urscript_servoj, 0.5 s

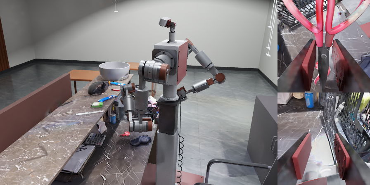R joints 42 -103 -108 -105 -103 18 83, 182 -199 168, 85 -8 -51, -4 -100 9, 28. L joints -94 -94 151 -113 -20 86 45, 299 -14 218, -3 -59 -80, -94 29 -19, 18. Camera -429 1654 1043, 36 -87 -34, -93 -38 0
servoj([0.7258, -1.7957, -1.8860, -1.8262, -1.8005, 0.3218, 1.4463]) # right
rq_move(170) # right
servoj([-1.6423, -1.6357, 2.6281, -1.9770, -0.3500, 1.5041, 0.7930]) # left
rq_move(201) # left

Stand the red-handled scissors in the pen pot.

servoj([0.7713, -1.9302, -1.7941, -1.9134, -0.9643, 0.3858, 0.5139]) # right
rq_move(167) # right
rq_move(243) # left
